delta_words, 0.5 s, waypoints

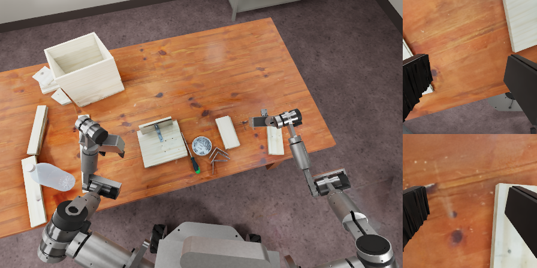R 307 1101 528, 3 89 45, 100 -6 4, 72. L -366 1015 329, 0 100 -1, 100 0 -9, 72. Camera 1172, 1 92 38, 100 -1 0

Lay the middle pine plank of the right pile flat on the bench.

R left 173 up 4 near 40 tipnear 10 ccw 14 tipright 5
